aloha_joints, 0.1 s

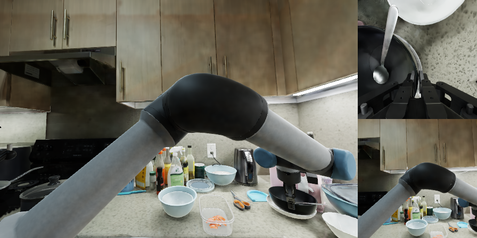R joints -214 -40 63 -124 -85 65, 779 -332 75, 21 -4 -98, -97 14 -21, 6. Camera 62 -241 398, 85 53 7, 53 -85 -3
[-3.730, -0.702, 1.092, -2.156, -1.481, 1.133, 0.07]

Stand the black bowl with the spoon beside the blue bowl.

[-3.732, -0.756, 1.096, -2.097, -1.477, 1.132, 0.00]
